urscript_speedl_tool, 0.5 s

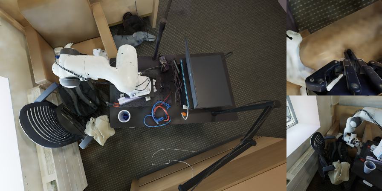R -490 1300 537, -1 99 16, -100 -2 8, 10. Camera 1017, 1 98 21, 100 -1 0

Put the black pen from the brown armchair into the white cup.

speedl(in_tool([0.020, 0.003, -0.039, 0.00, 0.01, -0.01]), a=5)
rq_move(255)
